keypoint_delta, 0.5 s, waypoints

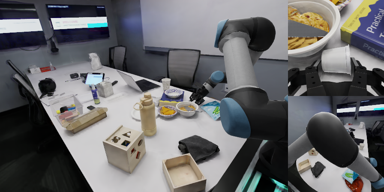R 319 564 997, -72 67 -19, -26 0 97, 44. Camera 589, -4 42 91, 100 9 0

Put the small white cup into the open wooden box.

R520474504497501517506501483
